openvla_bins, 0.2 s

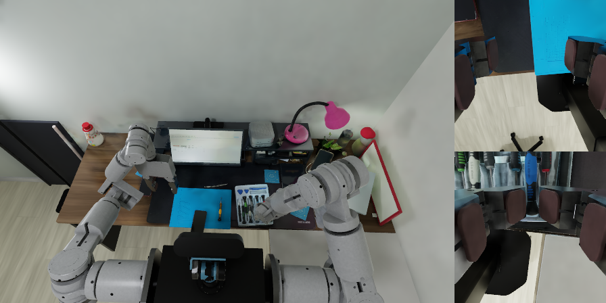R 196 349 1340, -2 41 91, 100 -3 4, 18. L -303 182 1239, -1 57 82, 99 13 -8, 92. Camera 1334, 1 -57 -82

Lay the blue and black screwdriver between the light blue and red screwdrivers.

129 129 130 128 128 128 45 128 128 128 128 128 128 241
